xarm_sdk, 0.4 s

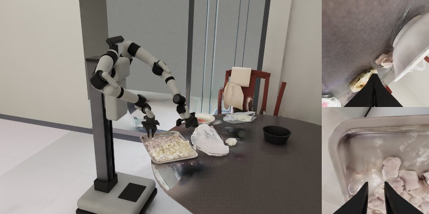R 304 -168 41, -1 0 -100, 82 58 -1, 21. L 544 75 45, 42 61 -67, -15 78 61, 0. Camera 906 -1659 820, -32 88 -34, 94 34 0
right.set_servo_cartesian([303.6, -168.2, 40.9, -179.7, -0.1, 125.4])
right.set_gripper_position(197)
left.set_servo_cartesian([543.7, 74.8, 45.1, 137.6, 24.7, 170.1])
left.set_gripper_position(0)

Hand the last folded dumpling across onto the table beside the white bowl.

right.set_servo_cartesian([307.9, -159.5, 40.1, -179.6, -0.1, 124.3])
right.set_gripper_position(210)
left.set_servo_cartesian([543.9, 75.2, 45.2, 137.6, 24.6, 170.0])
left.set_gripper_position(5)
